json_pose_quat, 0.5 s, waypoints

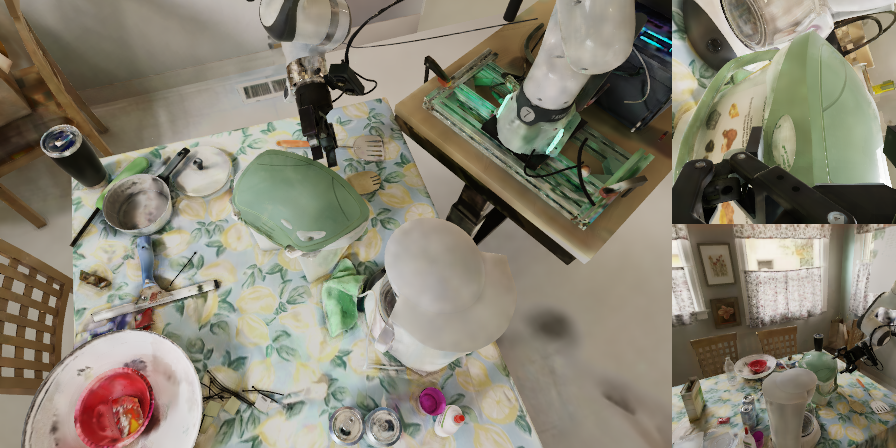R 478 -189 220, 45 82 -36, 50 11 86, 88. Camera 808 215 962, -30 -34 -89, -76 65 1
{"arm": {"position": [0.478, -0.189, 0.220], "rotation": [0.030, 0.358, 0.743, 0.565], "gripper": 0.088}}

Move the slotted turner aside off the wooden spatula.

{"arm": {"position": [0.442, -0.201, 0.232], "rotation": [0.040, 0.357, 0.744, 0.564]}}
